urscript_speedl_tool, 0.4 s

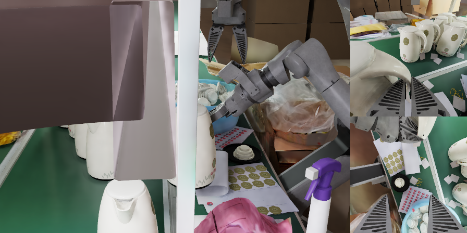R 166 357 1356, 1 100 0, -97 1 25, 98. L 70 506 1168, -73 65 21, 29 2 96, 12. Camera 714, 0 38 93, 100 0 0

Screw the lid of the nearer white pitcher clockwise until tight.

speedl(in_tool([0.003, 0.000, -0.001, -0.01, 0.00, 0.00]), a=5) # right
rq_move(46) # right
speedl(in_tool([0.061, -0.053, 0.084, 0.17, 0.01, -0.15]), a=5) # left
rq_move(255) # left
